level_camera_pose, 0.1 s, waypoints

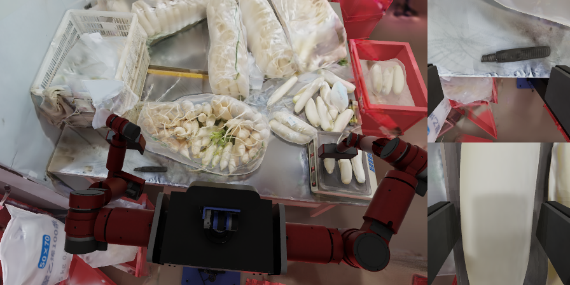R 601 1170 518, 12 98 15, 99 -11 -10, 59. L -373 1113 525, 1 100 3, 99 0 -11, 78. Camera 1317, 1 89 46, 100 -1 0
R650792380512598515599489490059 L407778381501600503599500489078

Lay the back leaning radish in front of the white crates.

R650775380512598516599489489057
